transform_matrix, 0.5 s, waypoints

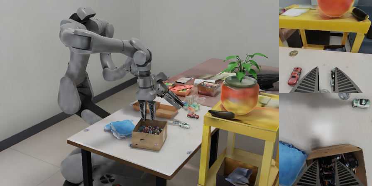R 470 -228 98, 9 1 -100, 99 -11 9, 36. L 588 -24 112, 81 -11 -57, -13 -99 1, 37. Camera 965 -1730 818, -32 88 -34, 94 34 0
right matrix: 0.113 0.990 0.090 0.470 0.993 -0.115 0.013 -0.228 0.023 0.088 -0.996 0.098; gripper: 0.036
left matrix: 0.567 -0.134 0.813 0.588 -0.069 -0.991 -0.115 -0.024 0.821 0.009 -0.571 0.112; gripper: 0.037

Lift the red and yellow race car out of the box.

right matrix: 0.118 0.989 0.089 0.474 0.993 -0.119 0.014 -0.228 0.025 0.086 -0.996 0.057; gripper: 0.037
left gripper: 0.038
